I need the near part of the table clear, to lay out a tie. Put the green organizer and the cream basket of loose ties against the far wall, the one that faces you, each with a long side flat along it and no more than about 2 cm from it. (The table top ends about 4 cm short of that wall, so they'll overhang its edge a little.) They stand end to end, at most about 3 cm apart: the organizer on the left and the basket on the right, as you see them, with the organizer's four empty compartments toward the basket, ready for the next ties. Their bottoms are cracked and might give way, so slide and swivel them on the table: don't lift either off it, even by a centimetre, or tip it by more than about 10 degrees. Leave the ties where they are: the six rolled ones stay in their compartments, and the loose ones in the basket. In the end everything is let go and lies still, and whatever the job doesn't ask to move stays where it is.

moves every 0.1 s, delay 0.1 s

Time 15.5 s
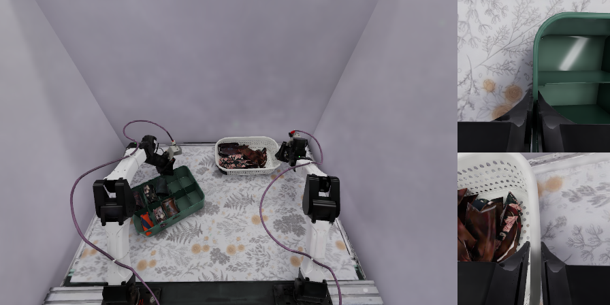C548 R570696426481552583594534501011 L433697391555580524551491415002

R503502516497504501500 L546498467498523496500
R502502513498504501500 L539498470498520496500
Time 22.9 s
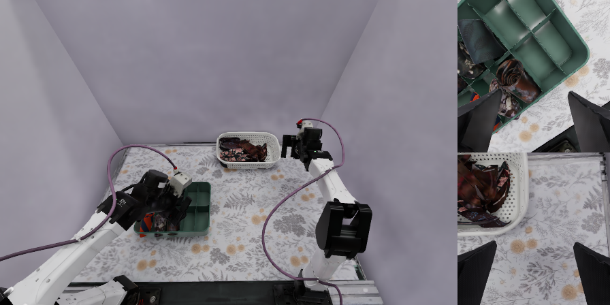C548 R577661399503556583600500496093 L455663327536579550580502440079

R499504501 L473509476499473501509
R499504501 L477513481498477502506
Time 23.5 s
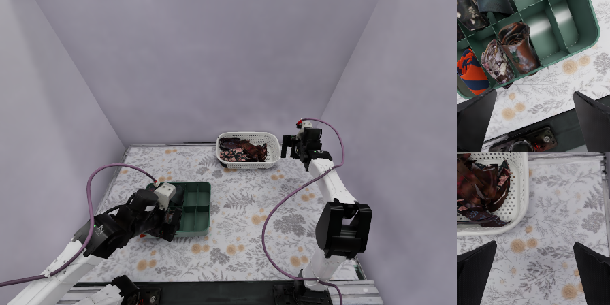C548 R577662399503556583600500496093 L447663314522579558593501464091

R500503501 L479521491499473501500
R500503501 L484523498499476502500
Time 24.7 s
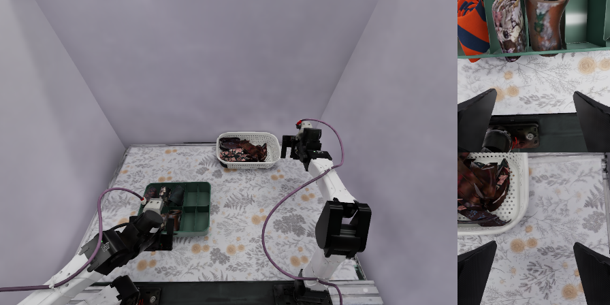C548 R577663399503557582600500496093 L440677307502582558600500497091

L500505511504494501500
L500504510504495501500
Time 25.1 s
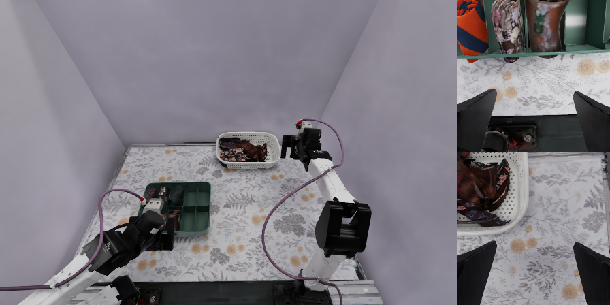C548 R577663399503557582600500496093 L440677307502581559600499498091

L499504508503496502500
L500502506502497501500
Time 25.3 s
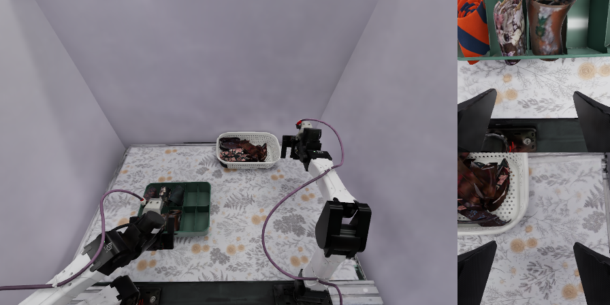C548 R577663399503557582600500496093 L440678308500580560600500500091

L500501504
hold
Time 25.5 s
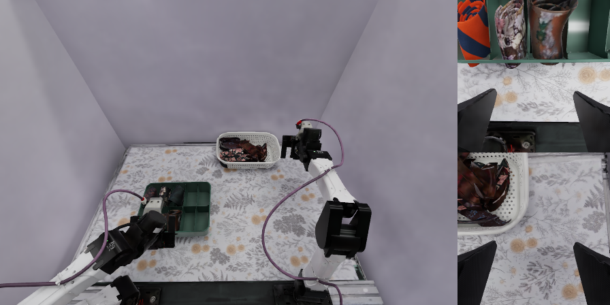C548 R577663399503557582600500496093 L440678310499579561600500502091

hold
hold
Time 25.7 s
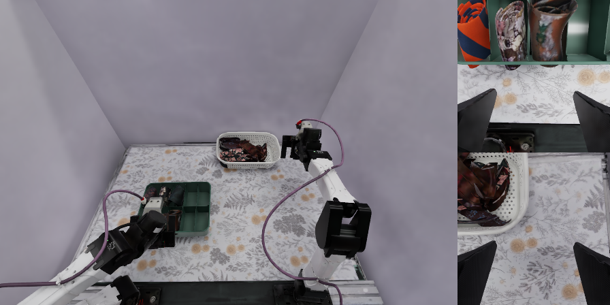C548 R577663399503557582600500496093 L440678310499579562600500502091

L499501499
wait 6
L498513500
L496524501499499500500
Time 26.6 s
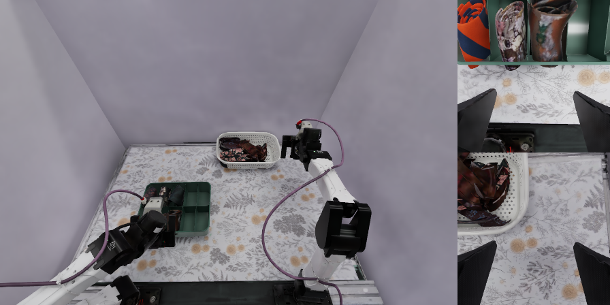C548 R577663399503557582600500496093 L440679310499579561600500502091

L496536502
L499537505
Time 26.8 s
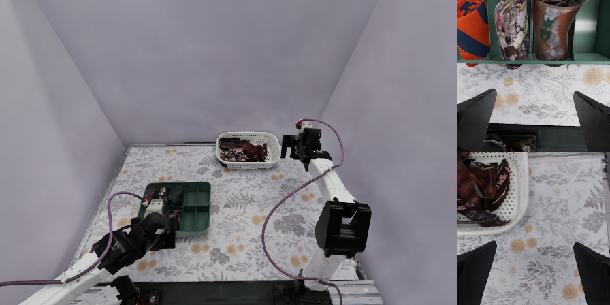C548 R577663399503557582600500496093 L438686309495581558600503504091

L504530511503500497500
L507522516505501496500
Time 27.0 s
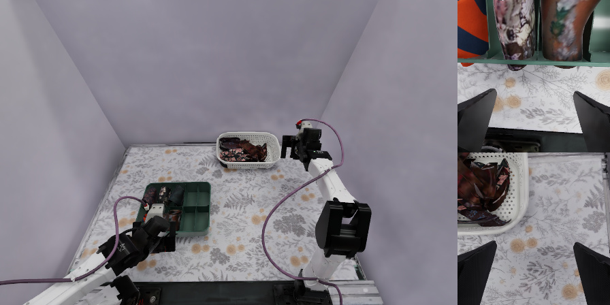C548 R577663399503557582600500496093 L437691308494582558600504504091

L509510524505502495500
L509505528505502496500
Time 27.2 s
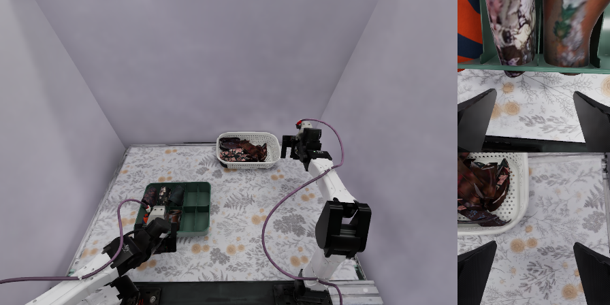C548 R577663399503557582600500496093 L437695310494581558600504505091

L508499532504502496500
L508497534504503497500
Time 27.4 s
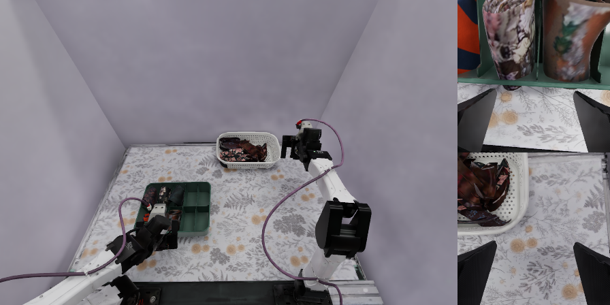C548 R577663399503557582600500496093 L437697313494581559600503506091

L508495540504504497500
L509490550506503496500
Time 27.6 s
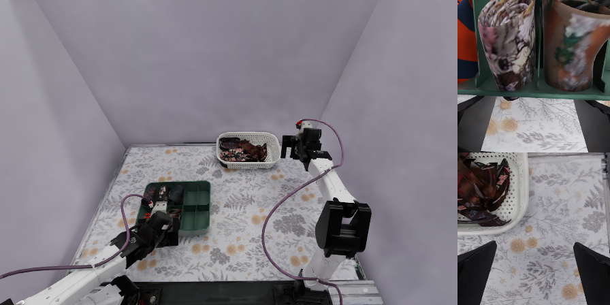C548 R577663399503557582600500496093 L436700316493582556600504506091

L510485559509503496500
L512481566511503495500
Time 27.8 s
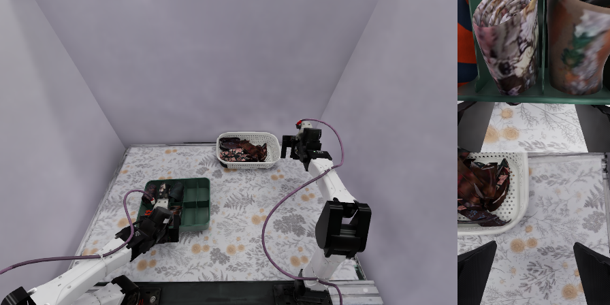C548 R577663399503557582600500496093 L435701320492583555600505506092

L513479557511504495500
L513478558511504495500
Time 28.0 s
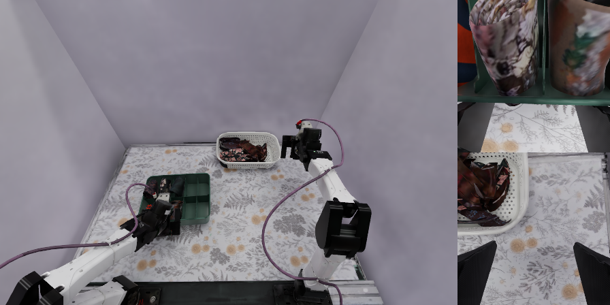C548 R577663399503557582600500496093 L435701327492583555600505507092

L512479560511504495500
L511480553510504495500
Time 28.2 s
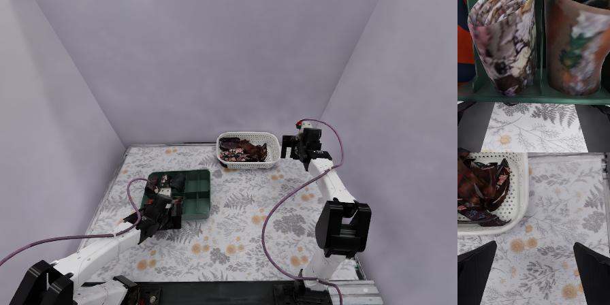C548 R577663399503557582600500496093 L436701332493582556600505506092

L510481557510503495500
L509481558510504496500
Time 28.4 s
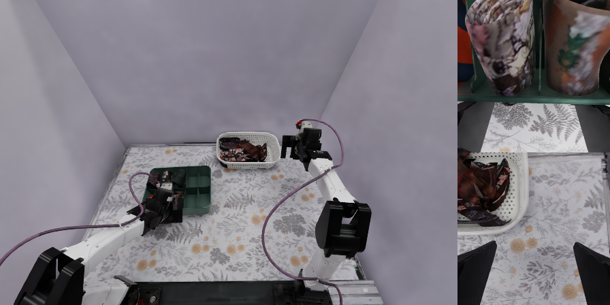C548 R577663399503557582600500496093 L436701338493582557600504506092

L509481553510503496500
L509481557511503496500
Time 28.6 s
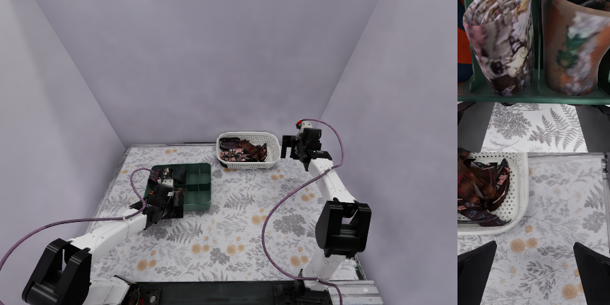C548 R577663399503557582600500496093 L436701344494582557600504506092

L508480558511503496500
L508480553510503496500
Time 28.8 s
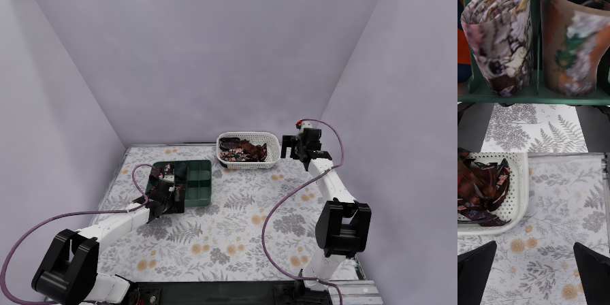C548 R577663399503557582600500496093 L437701350494581558600504506092

L507480558510503496500
L506480559510503497500
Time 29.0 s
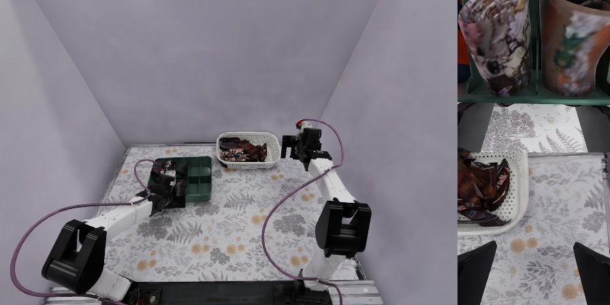C548 R577663399503557582600500496093 L437701356494581559600503506092

L506480553510503497500
L505481555510503497500
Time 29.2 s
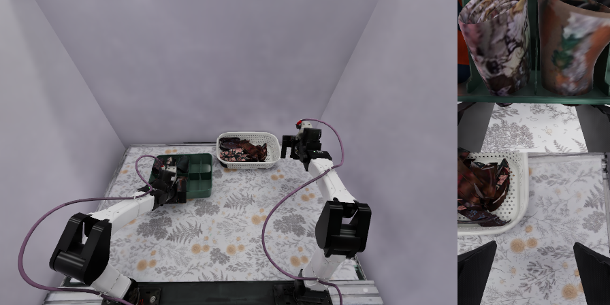C548 R577663399503557582600500496093 L437701363495580560600503505092

L505482555509503497500
L505482550508502497500
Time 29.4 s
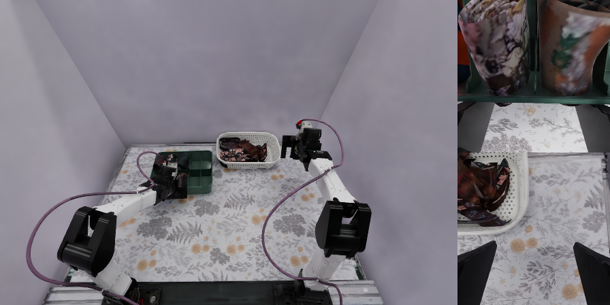C548 R577663399503557582600500496093 L437701368495579561600502505092

L504483554508502498500
L503483553508502498500
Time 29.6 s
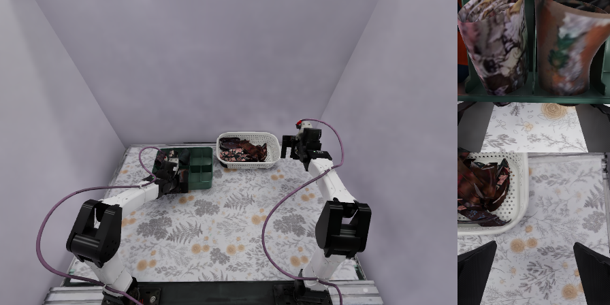C548 R577663399503557582600500496093 L437701373495579562600502505092

L503483547507502498500
L502484550507502498500
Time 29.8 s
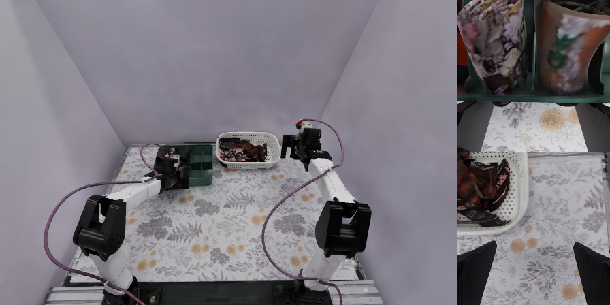C548 R577663399503557582600500496093 L438700379495578563600502505092

L501485550506503498500
L501485545506503498500
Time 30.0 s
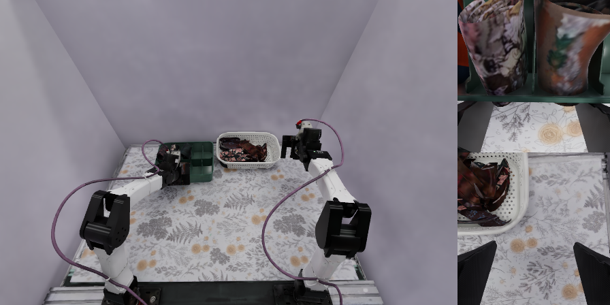C548 R577663399503557582600500496093 L438700386495577564600502505092

L500486546506502498500
L500486543505502499500
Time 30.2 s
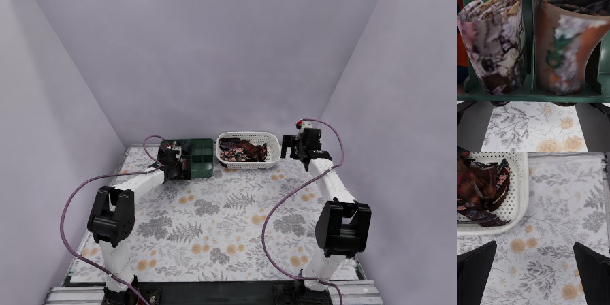C548 R577663399503557582600500496093 L438700391496576564600501505092

L501485543505502499500
L500486540506502499500
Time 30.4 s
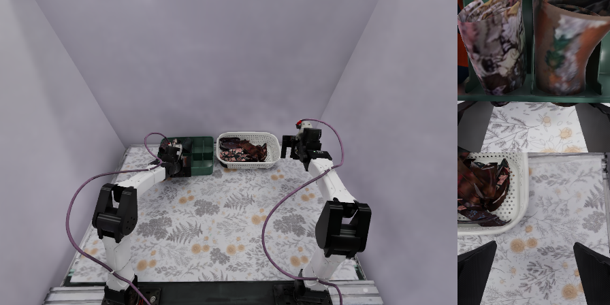C548 R577663399503557582600500496093 L438700398496576565600501505092

L499487529505502499500
L499487524504502499500
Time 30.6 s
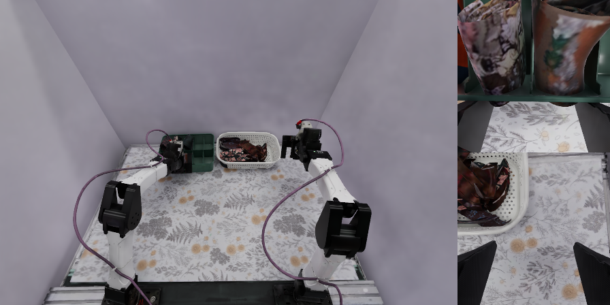C548 R577663399503557582600500496093 L438700402495575566600501505092

L499487518504502499500
L499487515504502498500
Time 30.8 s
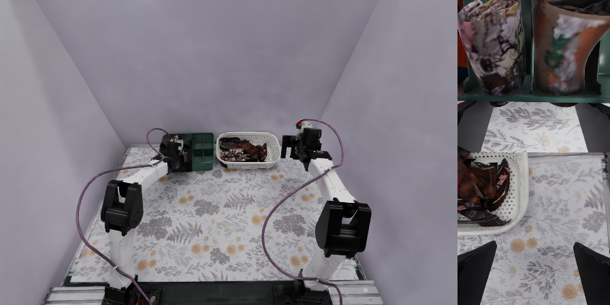C548 R577663399503557582600500496093 L438700403495576565600502505092

L498486514505502498500
L498485514505502498500
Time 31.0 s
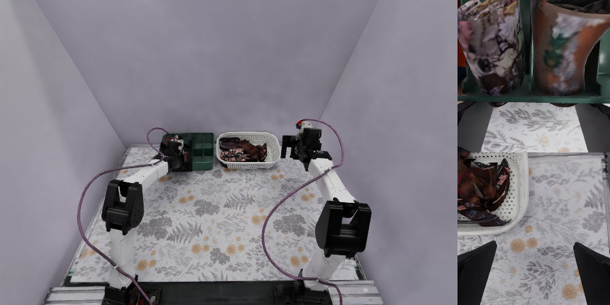C548 R577663399503557582600500496093 L438700403495576565600502505092

L498483502505502498500
L499480491505502498500
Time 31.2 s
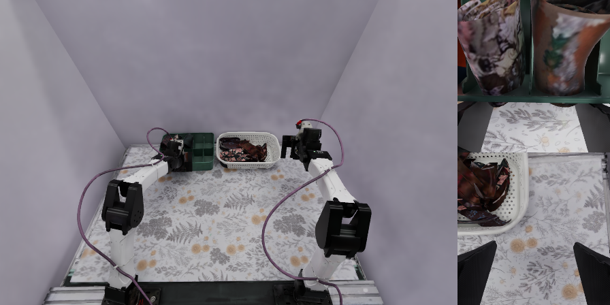C548 R577663399503557582600500496093 L438700403496576565600502505092

L492468473505501499500
L486451458505501499500
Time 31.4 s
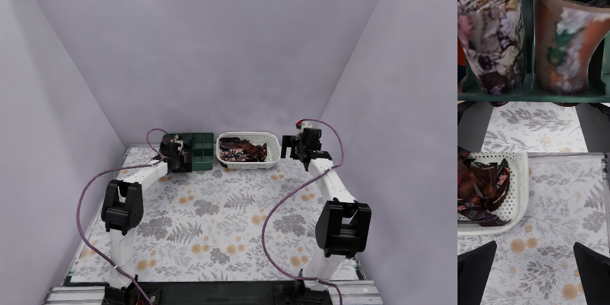C548 R577663399503557582600500496093 L437702401496577564600502505092

L480429456508501498500
L485433474510502498500
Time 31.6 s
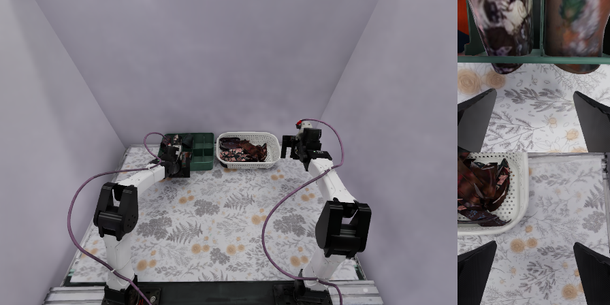C548 R577663399503557582600500496093 L435699393495578563600502505092

L481439471507502498500
L479453463502502499500
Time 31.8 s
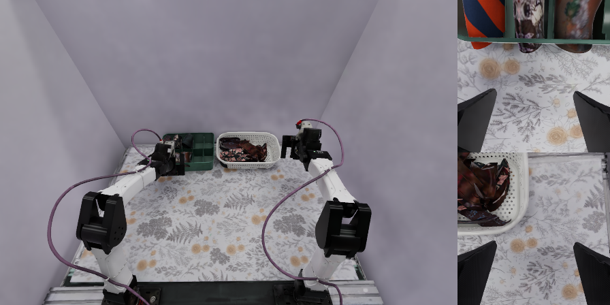C548 R577663399503557582600500496093 L431683390495571570600501506092

L474459448497503500500
L474455448498502500500
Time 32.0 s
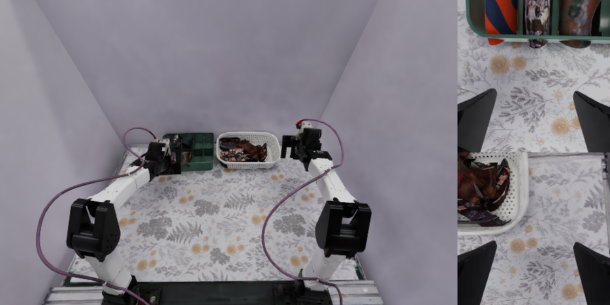C548 R577663399503557582600500496093 L428680383495573568600501506092

L477451453
L484462461499503499500
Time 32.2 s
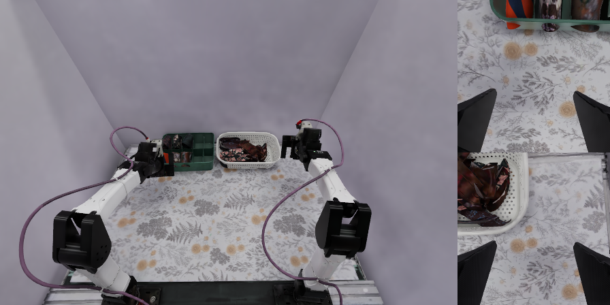C548 R577663399503557582600500496093 L423671377495571570600501507092

L489477466497504499500
L495492475496504500500
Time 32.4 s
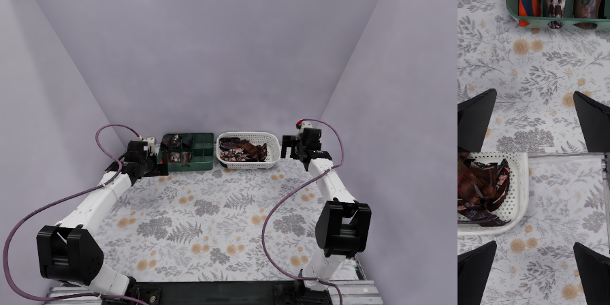C548 R577663399503557582600500496093 L421666374495570571600501507092

L499497483497504500500
L502497488498503499500
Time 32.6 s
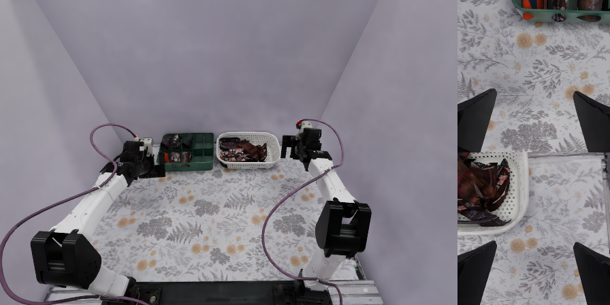C548 R577663399503557582600500496093 L420666372495572569600501506092

L503496490499503499500
L502495491
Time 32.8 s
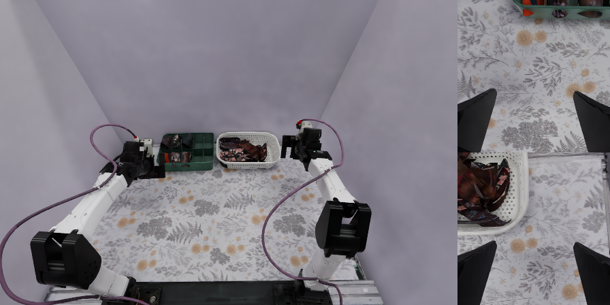C548 R577662399503557582600500496093 L420666371495573568600501506092

L502494492
L502494493
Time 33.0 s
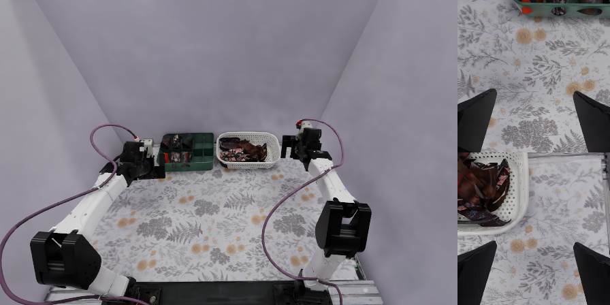C548 R577662399503557582600500496093 L420666370496573568600501505092

L501496495
L500498498
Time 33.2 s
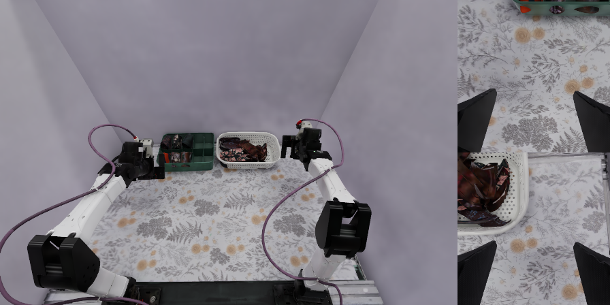C548 R577662400503556582600500496093 L420665369497573569600500504092

L500502500
L499503500
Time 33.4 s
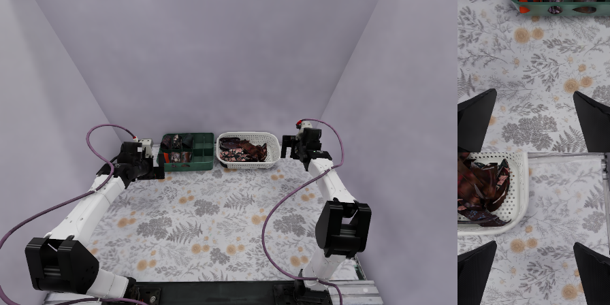C548 R577662400503556582600500496093 L421664369498573569600500503092

L499503501
L500502501
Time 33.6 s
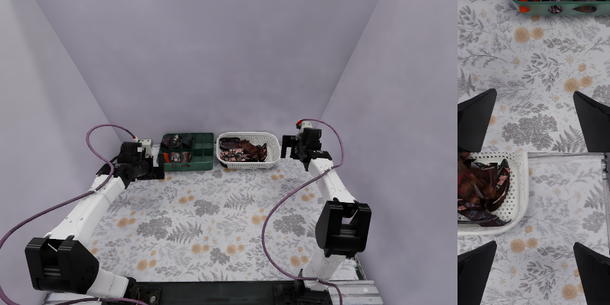C548 R577662400503556582600500496093 L420664369498573569600500503092

L500502501
hold
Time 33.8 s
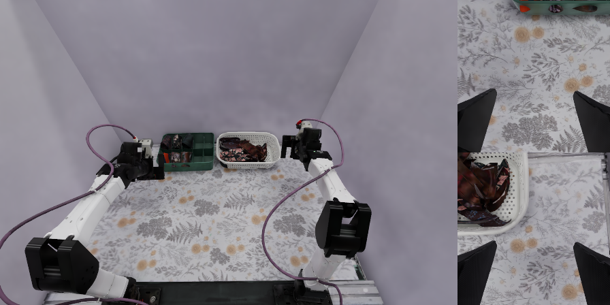C548 R577662400503556582600500496093 L420665369498573569600500503092

hold
hold
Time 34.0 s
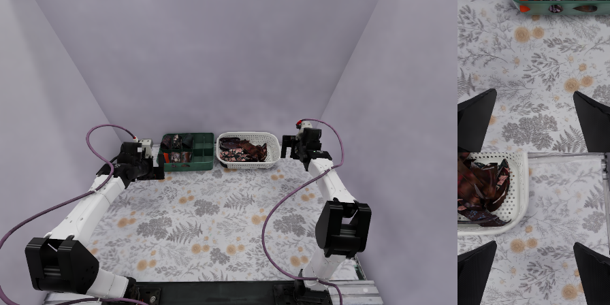C548 R577662400503556582600500496093 L420665369498573569600500503092

hold
hold
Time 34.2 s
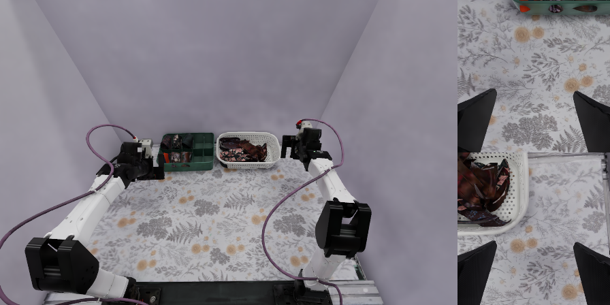C548 R577662400503556582600500496093 L420665369498573569600500503092

hold
hold
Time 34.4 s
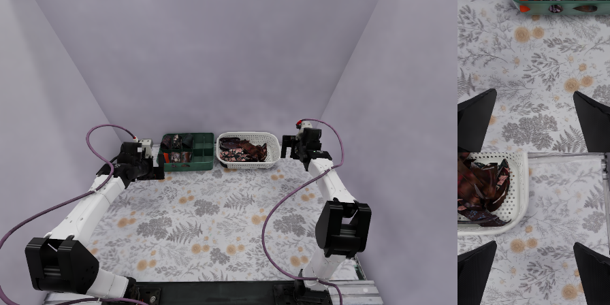C548 R577662400503556582600500496093 L420665369498573569600500503092

hold
hold
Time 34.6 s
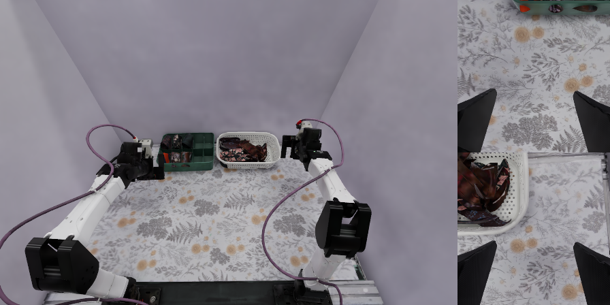C548 R577662400503556582600500496093 L420665369498573569600500503092

done
